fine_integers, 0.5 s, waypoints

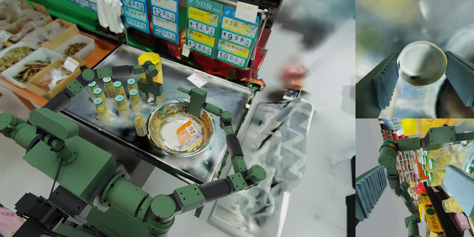R 597 -123 252, 9 99 -6, -17 -4 -98, 67. L 634 112 40, -8 -1 -100, 11 -99 0, 50. Camera -98 -491 1109, 52 28 -81, 48 -88 0
59708,-12325,25193,-16148,2096,565,6748,63438,11233,3954,31318,1674,-1207,5007

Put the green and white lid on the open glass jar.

59915,-12439,25385,-16186,2163,556,6825,61829,9412,16358,32102,-5403,2992,3851
